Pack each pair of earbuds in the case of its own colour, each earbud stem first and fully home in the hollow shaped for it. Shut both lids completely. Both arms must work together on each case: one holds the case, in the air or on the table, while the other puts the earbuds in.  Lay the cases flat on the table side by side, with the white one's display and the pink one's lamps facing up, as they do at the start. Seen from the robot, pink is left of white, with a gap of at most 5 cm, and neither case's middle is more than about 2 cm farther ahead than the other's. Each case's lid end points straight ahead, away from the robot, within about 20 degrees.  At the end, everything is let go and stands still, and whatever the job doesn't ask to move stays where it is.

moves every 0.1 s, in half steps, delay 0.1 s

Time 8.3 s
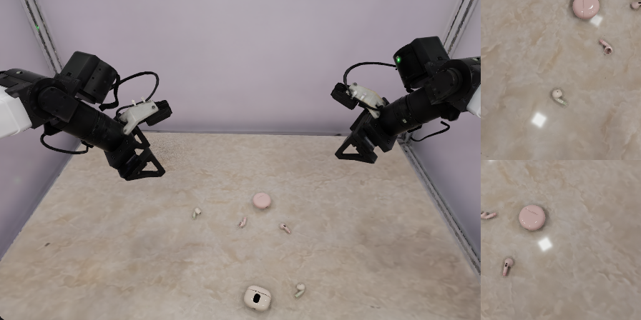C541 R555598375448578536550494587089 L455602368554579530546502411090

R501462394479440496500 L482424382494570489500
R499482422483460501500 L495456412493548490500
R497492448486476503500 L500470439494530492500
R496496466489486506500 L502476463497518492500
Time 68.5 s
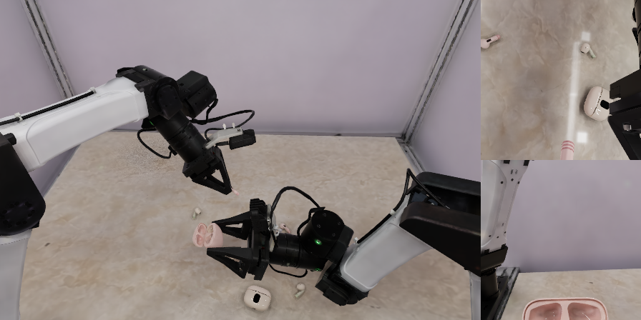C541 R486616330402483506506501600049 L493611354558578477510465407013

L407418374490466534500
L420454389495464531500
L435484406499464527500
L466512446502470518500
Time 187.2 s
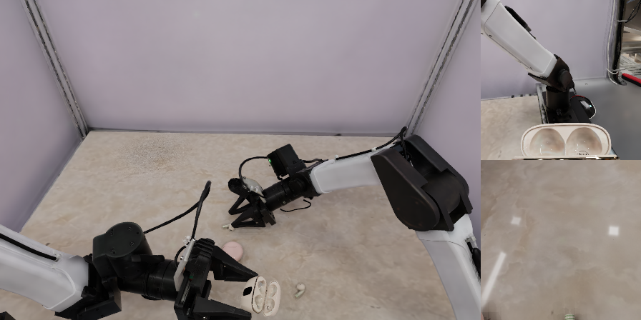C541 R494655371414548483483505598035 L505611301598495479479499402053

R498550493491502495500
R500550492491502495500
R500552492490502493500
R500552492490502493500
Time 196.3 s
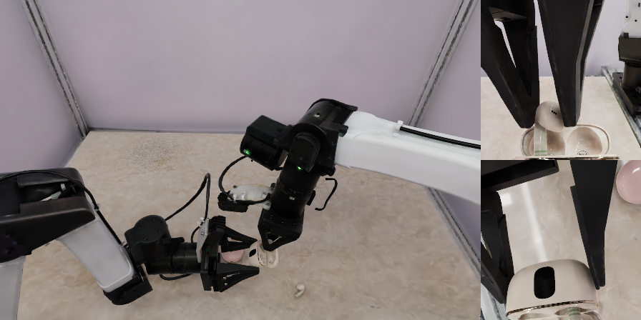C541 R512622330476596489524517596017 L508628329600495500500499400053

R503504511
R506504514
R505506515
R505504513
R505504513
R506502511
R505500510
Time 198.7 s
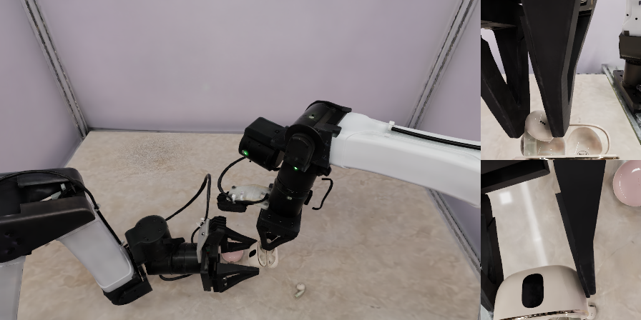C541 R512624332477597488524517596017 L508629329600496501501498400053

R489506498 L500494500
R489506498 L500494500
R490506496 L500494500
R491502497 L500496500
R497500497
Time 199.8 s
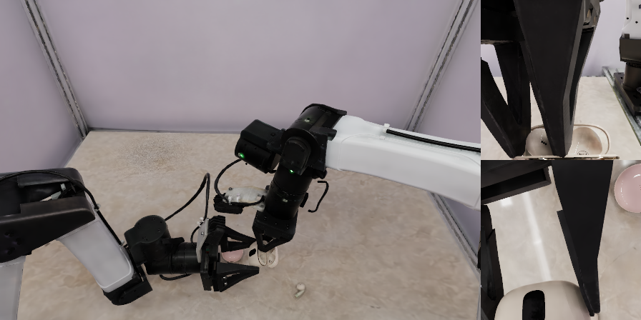C541 R510625332476596489525517595017 L508628329600495501501499400053

R501508496494500500508
R501508496494500500505
R500508494494500500500
R500508494494500500500
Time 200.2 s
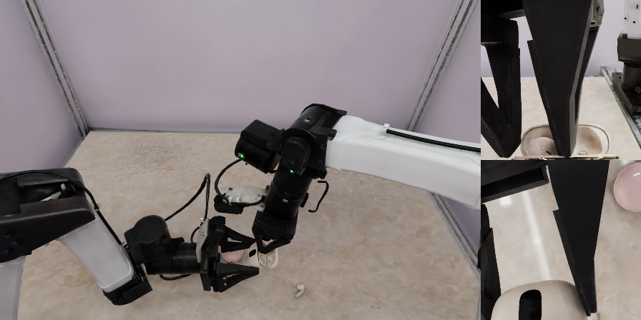C541 R511625332476597489525517595025 L508628328600495500500499400053

R500508494
R500508494
R510486498496500504500
R521462501497498506500
R531452499 L500498503
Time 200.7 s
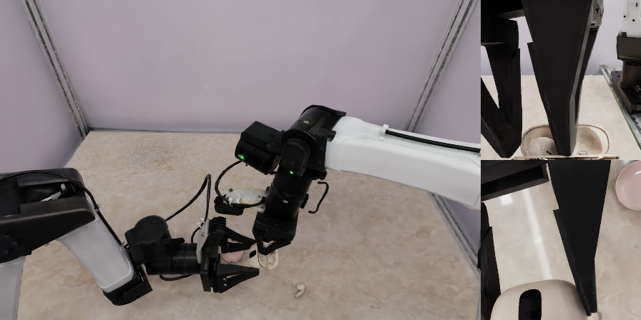C541 R511626331476596487525519595025 L508629328600495500500499400053

R541444500503498503500
R540438499506496503500
R541434495509496503500
R533440500509496503500
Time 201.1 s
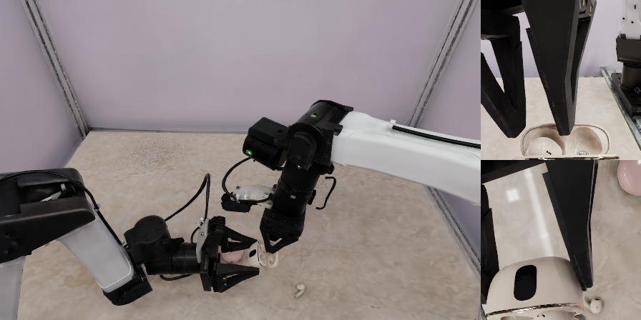C541 R515624331478596485525521594025 L508628328600495500500499400053

R524448506510498504500
R519454512510500504500
R516456515511500505500
R512456514511500505500
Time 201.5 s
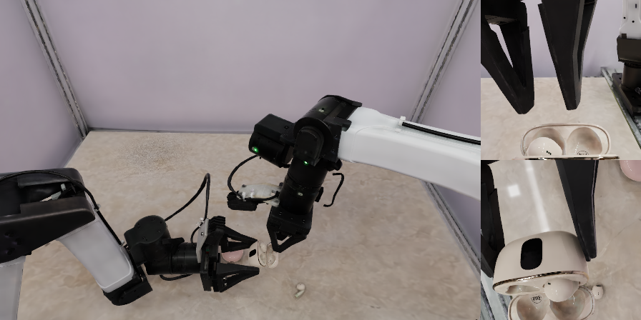C541 R517623330479596484526521594025 L508628328600495500500499400053

R510456512513500507500
R509456511513498507500
R509456511512498508500
R509456511512498508500
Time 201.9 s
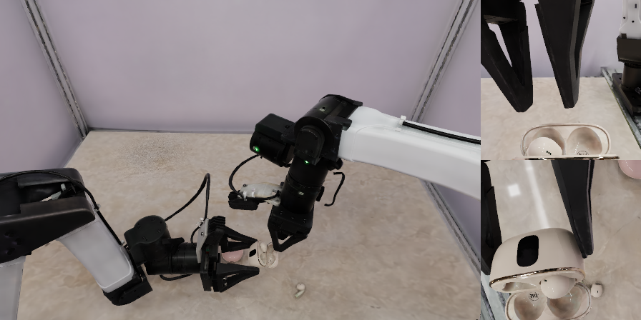C541 R518622331479596484526521594025 L508628328600495500500499400053

R507460510513498507500
R506470508510498504500
R504488504
R503504503
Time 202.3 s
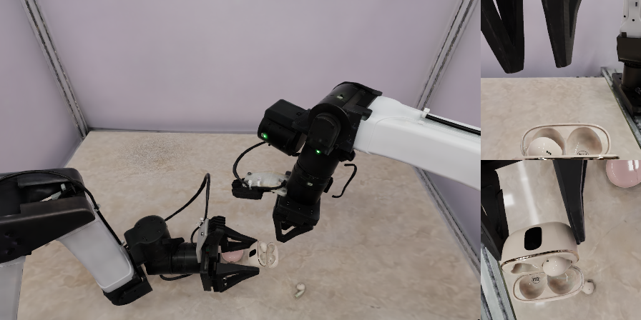C541 R518616332474596489525517595025 L508628328600495500500499400053

R501512501
R499512501
R497512500
R497512500
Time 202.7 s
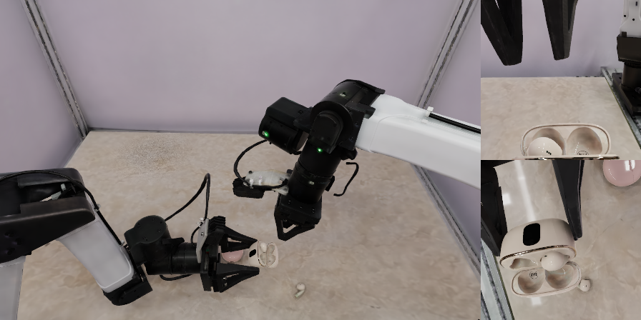C541 R519616332475596490524516596025 L508628328600495500500499400053

R497510500
R497510500
R497510500
R497506500
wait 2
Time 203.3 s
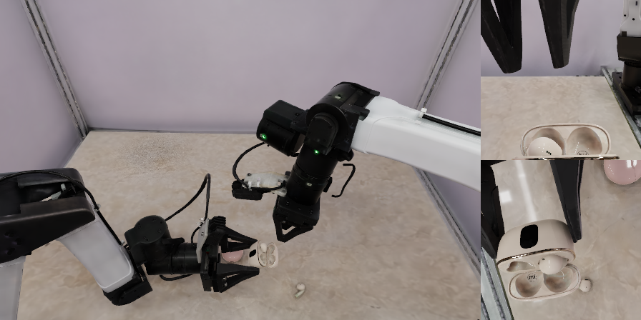C541 R519617332476597489525517595025 L508628328600495500500499400053

hold
R493508502500498508495
R487518502502496516495
R479524502508490535492
R475518501514484555492
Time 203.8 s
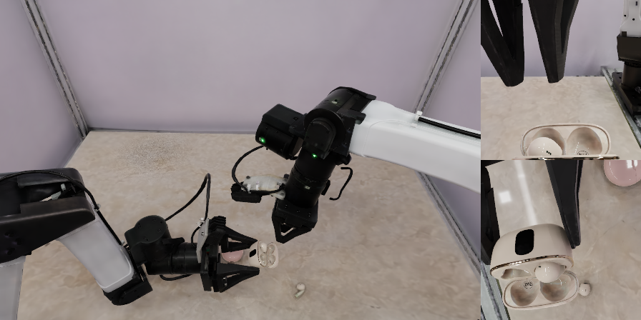C541 R518621332476596489524517596020 L508628328600495500500499400053

R470496499526476577492
R462478503535470591494
R455472504535470585495
R451472506533472575495
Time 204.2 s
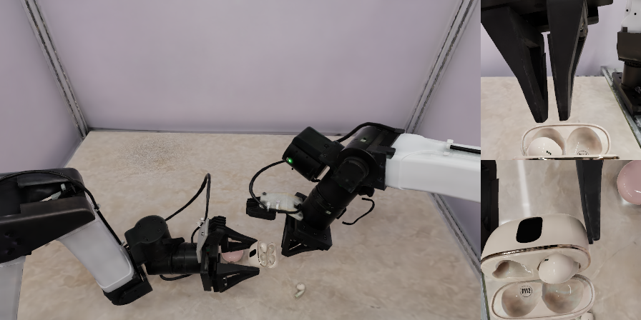C541 R520627330455589492513516598009 L508628328600495500500499400053

R442474506524478553495
R443478502517484535500
R449472502512488525500
R451470503512488525500 L500496500
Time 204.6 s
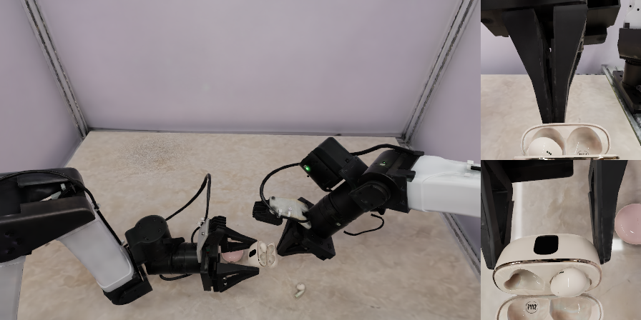C541 R518628330441581496505509599000 L508629329600496501500498400053

R448472503511490524500 L501494499
R446476502511490524500 L500494497
R449478499509490522500 L501490496
R459484497505490518500 L501484496504502493490
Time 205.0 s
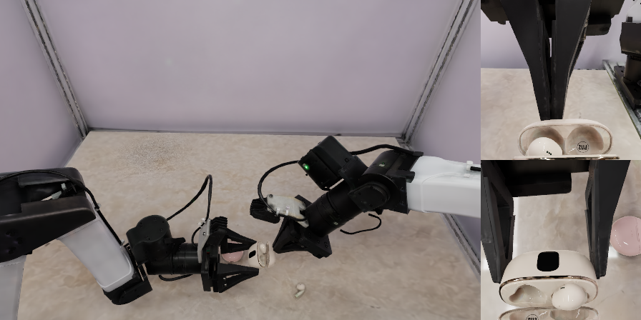C541 R515627331437578498503505600000 L508631329600498501501497400053

R469488495502492516500 L501480496504502493490
R479494494499494510500 L501480496504502493490
R484496493499494507500 L500480497504502493490
R486498492499496507500 L500484497503502494490
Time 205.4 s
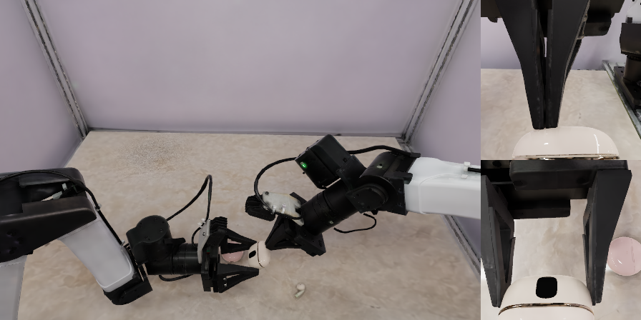C541 R513626331435576498501504600000 L508630329600497501501497400053

R486498492499496507500 L501486499
R487498493499496507500 L501488499
R497476497500494508500 L500488500
R509456503500494511500 L500488500
R520448505502496507500 L501488499
R530442509506498503500 L500488500
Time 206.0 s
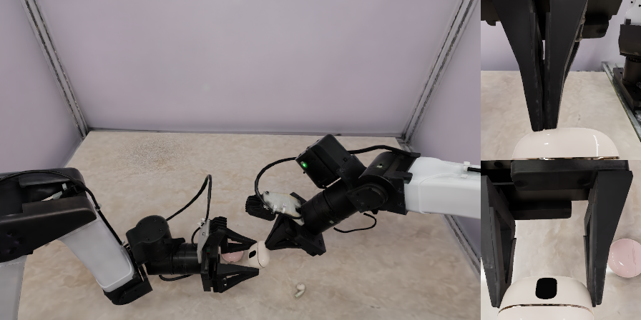C541 R513625331434575497500505600000 L508630329600497500500498400053

R530448495502498489500 L500492500
R531458485501498476500
R532464483501500473500 L497510497
R536476488501502473500 L499514499497500506490
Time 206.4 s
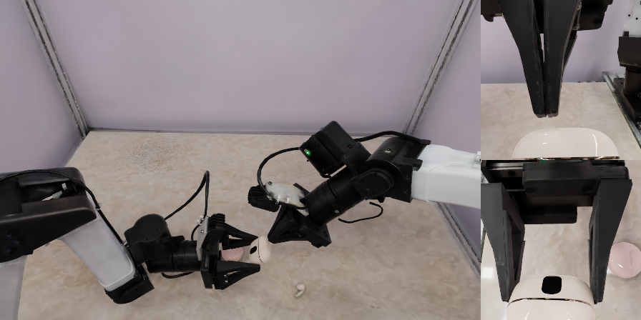C541 R513618331434575495498505600000 L509627329600492500500500400053

R538496492501504476500 L499516499497500506490
R535502500501504479500 L497516500496500507490
R527500503504504484500 L497516500496500507490
R521494506505504489500 L497516500496500507490
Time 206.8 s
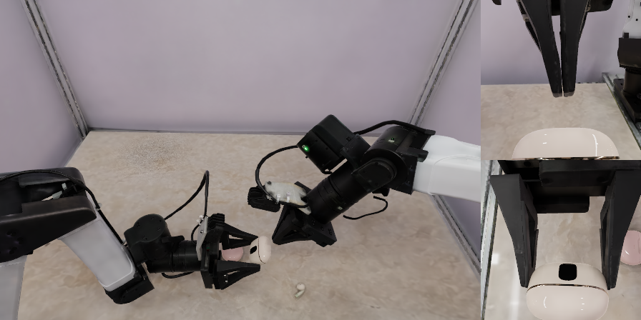C541 R515617329440580493497507600000 L509627329600492500500500400053

R519492507505504491500 L497516500496500507490
R517490508507504493500 L499514499497500506490
R514490508505502494500 L499512499
R511492505504502496500 L497508500
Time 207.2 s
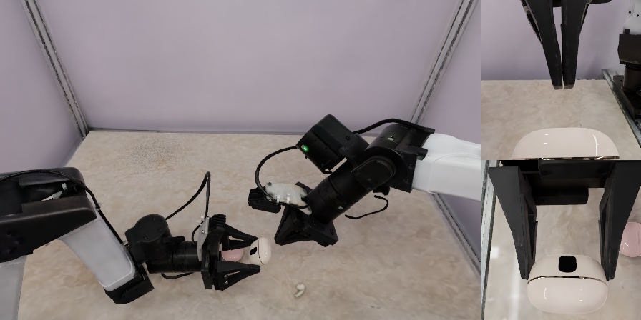C541 R517618329443582494499506600000 L509628329600494500500499400053

R507492504 L499504499
R506496503
R503496503
R500494500
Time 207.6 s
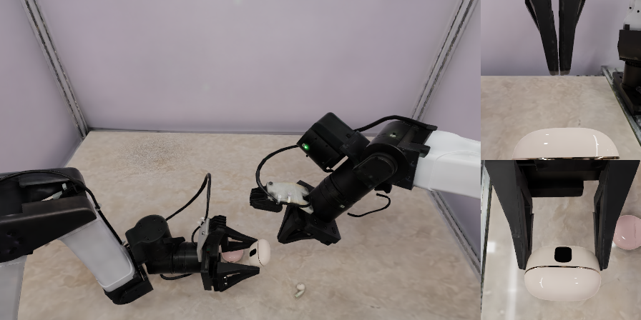C541 R518617329445583495499505600000 L508629329600495500500498400053

R499494499
R499494499
R499496501
hold
hold
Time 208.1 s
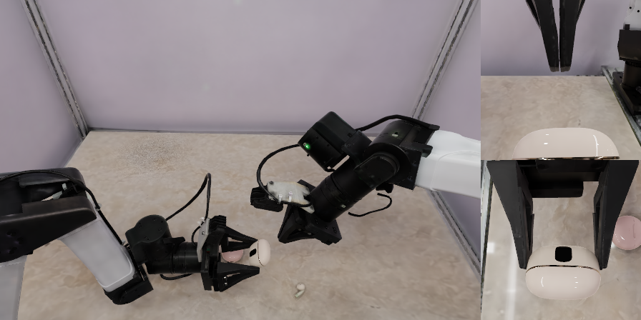C541 R518617329444583495499505600000 L508629329600495500500498400053

hold
R484492499502500513500
R472484501504498523500
R472486495501496523500
R480498486496494519500
R490510490492498512500
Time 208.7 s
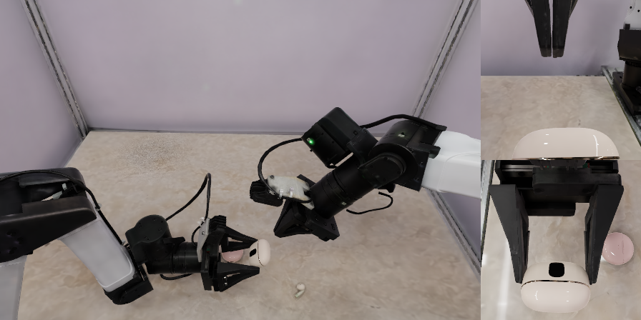C541 R515613330437578498497500600000 L508629329600495500500498400053

R497516494492500506500
R501514499492502503500
R503512503492504503500
R503514500492504503500
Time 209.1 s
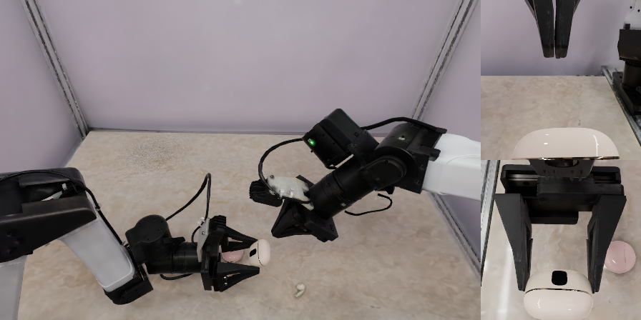C541 R515614330436577497497501600000 L508629329600495500500498400053

R501514499492502503500
R500514494493500502500
R501514493493500502500
R501514493493500502500
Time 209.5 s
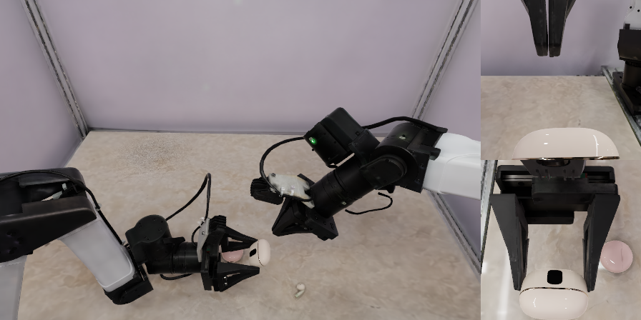C541 R515613331436577498498501600000 L508629329600495500500498400053

R501514493493500502500
R501512496493502502500
R500508497
hold
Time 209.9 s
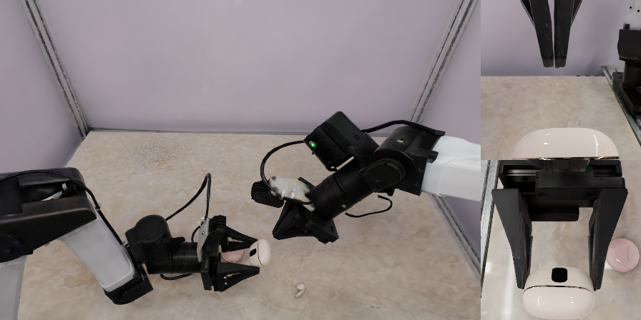C541 R515615330436576496498504600000 L508629329600495500500498400053

hold
hold
hold
hold
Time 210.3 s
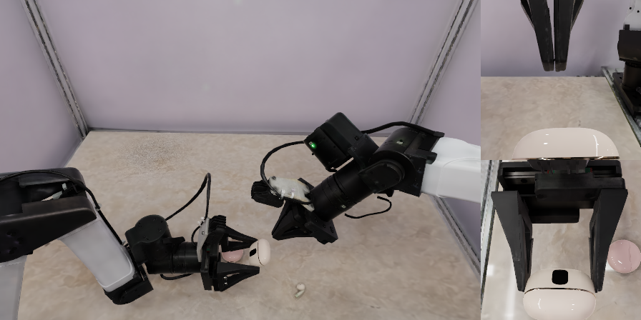C541 R515615330435576496498504600000 L508629329600495500500498400053

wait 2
R484512493501500487500
R469520490502500477500
R453532489503504467500
R443540493506506462500
R465550502508510469500
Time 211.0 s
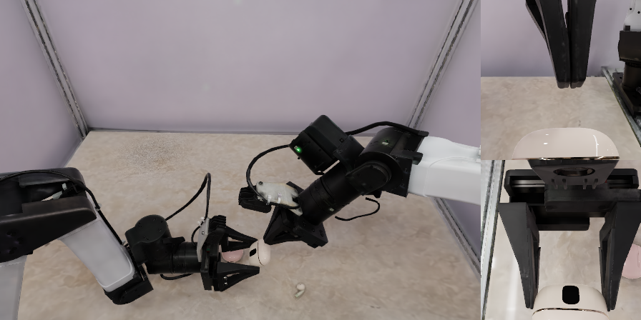C541 R508618327441581494497505600000 L508629329600495500500499400053

R486554509508510477500
R510536518507510490500
R518520522506506497500
R519516521506504497500
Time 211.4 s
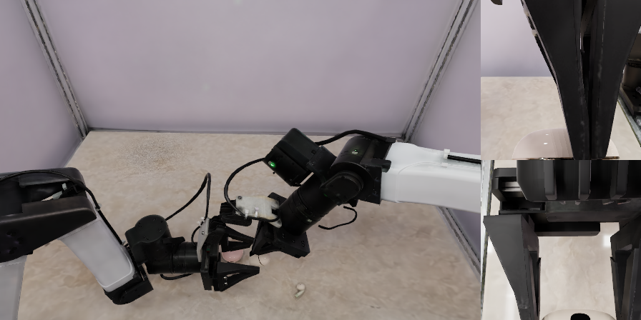C541 R507623326446584496499504600000 L508629329600495500500498400053

R519510518506504497500
R526514508504502493500
R530518501503500491500
R533518500501500490500
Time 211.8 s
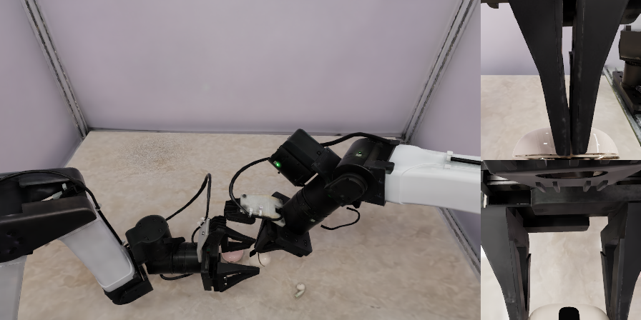C541 R508623328445583498501503600000 L508629329600495500500498400053

R535518500501500490500
R533520503501498490500
R528522505503498491500
R530508503503498491500
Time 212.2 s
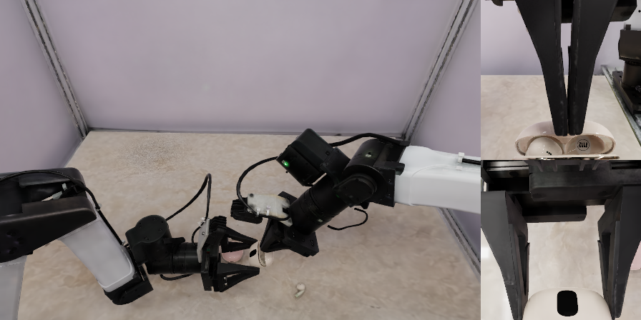C541 R510623328444583498502503600000 L508629329600496500500498400053

R534494502503498491500
R534482502501500501500 L499496501
R531472502500502511500
R524462498501502520500
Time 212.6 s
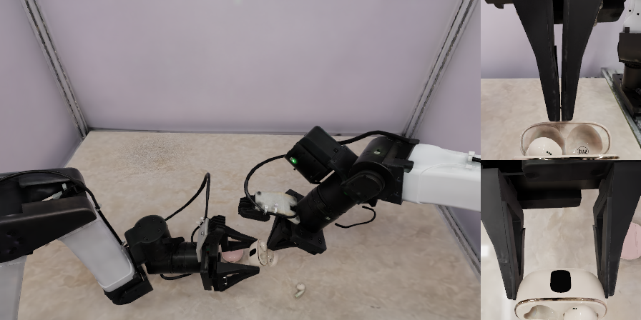C541 R515621329443582500503503600000 L508628329600494500500499400053

R514458497501500525500 L499504501
R501468499501498520500 L499506501
R496482499502496513500 L500506500
R493496502500496506500 L500506500
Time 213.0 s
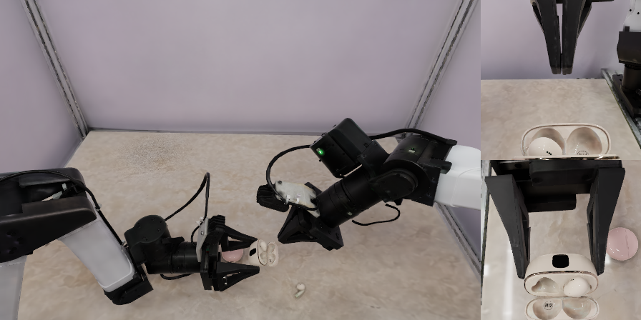C541 R517616329436577501504503600000 L508628329600494500500499400053

R494502500 L500506500
R496504502 L500506500
R496504502 L500506500
R497504503 L500506500
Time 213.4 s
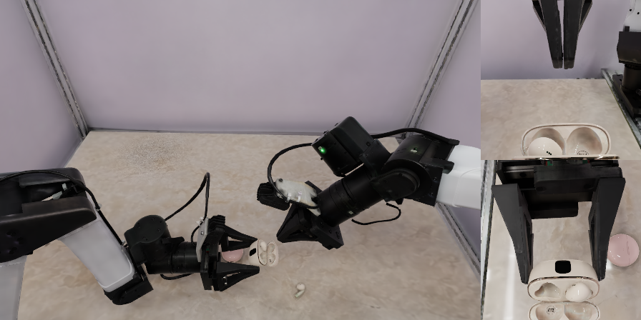C541 R517615328434575500503503600000 L508628329600494500500499400053

R497506503 L499504501
R499506501
R499506501
R499506501
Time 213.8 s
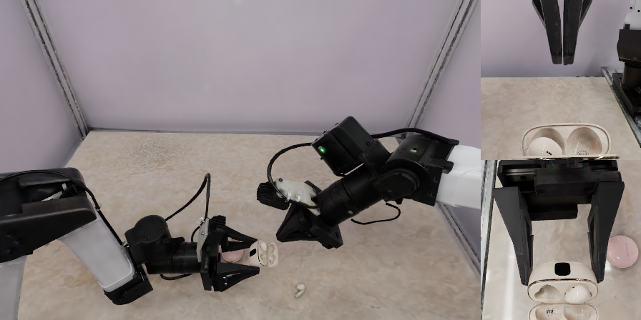C541 R517615329434575500503503600000 L508628329600495500500499400053

hold
hold
hold
hold
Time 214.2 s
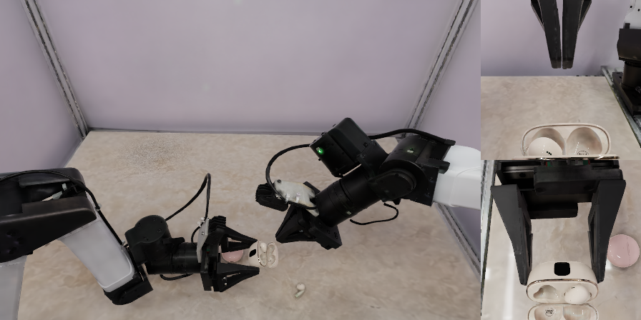C541 R517616329434575499502503600000 L508628329600495500500499400053

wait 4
R514482500 L475498504496496504490
R527466501500500497500 L449498507493494507490
R534502496489516479500 L419472490497496503490
R534536490478530462500 L404446476501498496490
R538572489472548449500 L414452469503500494490
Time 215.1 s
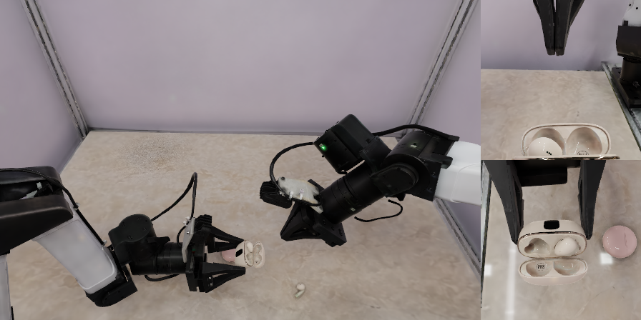C541 R519616330437578499505505600000 L500626328600497502502497400053

R545600493468560437500 L431466471
R555606497474570431500 L466494484
R564600502482576428500 L488512489496502504490
R561600508494574431540 L503516491496504504490
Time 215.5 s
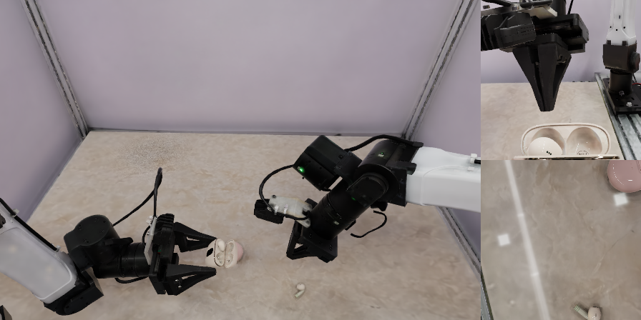C541 R524632328463593498535516592000 L489619323600493502502500400053

R556604514502570436540 L505514491496504504490
R553590511506552450537 L504512496496502504490
R555576505505536463509 L504512496496502504490
R541544500506522476505 L503512497
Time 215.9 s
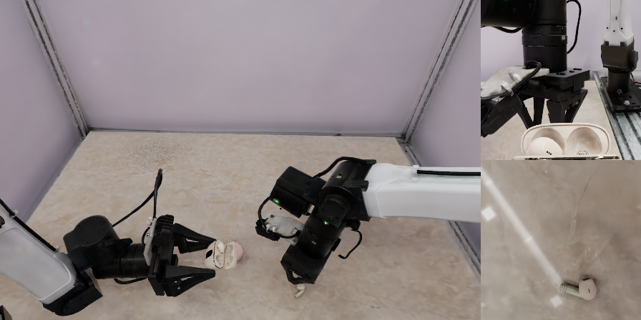C541 R530647328487599501559507580047 L489620322600494501501500400053

R523518499507510484500 L503510497
R508506500507506490500 L503508497
R507504496505502491500 L503508497
R508504497505502491500 L503508497
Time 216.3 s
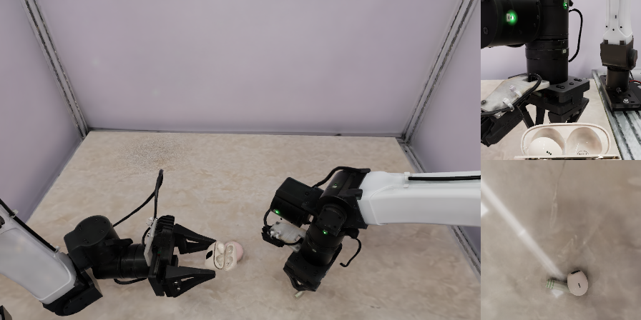C541 R532649328490599502562505578047 L489620322600494501501500400053

R511502497505502491500 L504506498
R513504498504502490500 L503506500
R513504498504502490500 L501506501
R513504498504502490500 L501504501
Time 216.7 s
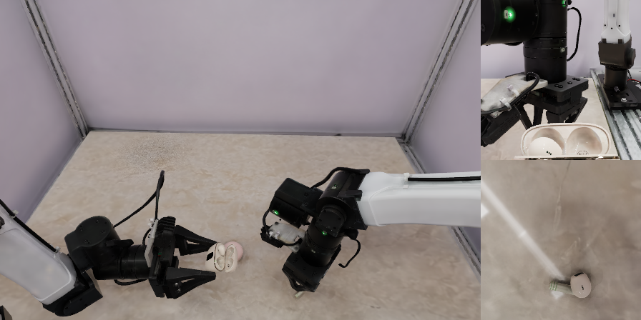C541 R531649328489599502562505578047 L489620322600495500500499400053

R514504497504502490500 L501504501
R513504498504502490500 L501504501
R513502498503502491500 L501504501
R513502498501502493500 L501504501
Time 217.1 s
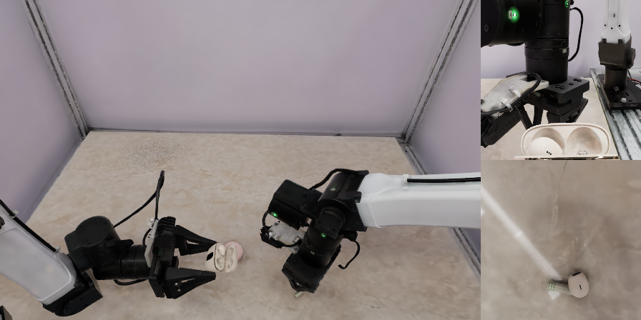C541 R532649328492600505562501578047 L489620322600495500500499400053

R510502498 L500504503
R506500497
hold
hold
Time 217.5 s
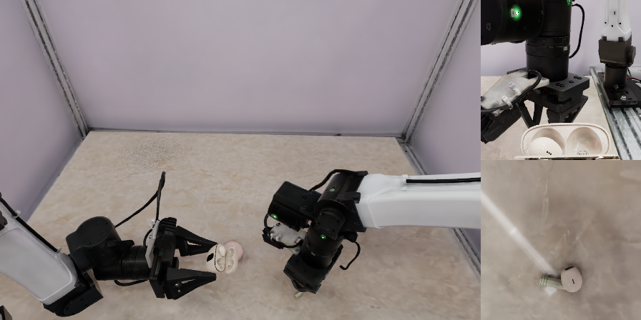C541 R533649328494600505563500578047 L490621322600495500500499400053

hold
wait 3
R497514500499506501500
R497528500499512501500
R493548502499518501500
